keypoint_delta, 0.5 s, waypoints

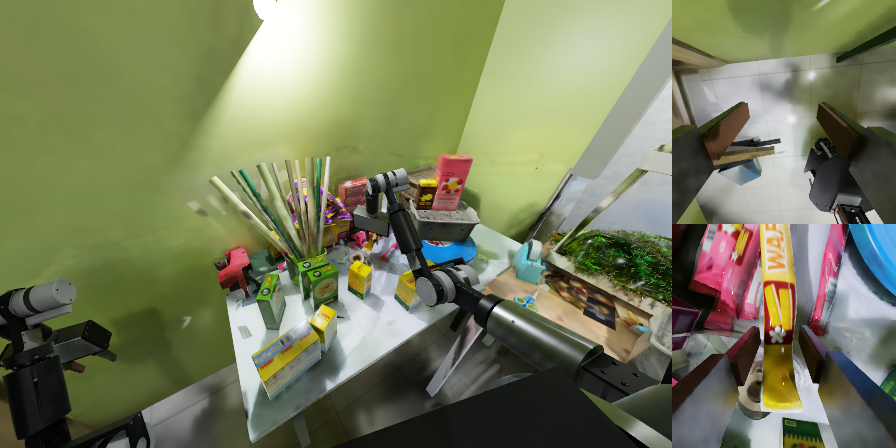R 153 558 689, 14 95 27, 88 0 -48, 35. L -658 651 267, -6 99 13, 91 0 41, 62. Base. Head -14 34. Camera 643, 0 57 82, 100 0 0

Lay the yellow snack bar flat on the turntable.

R501491491505496506499495516 L500500499500500502500500502 B500500500 E500500
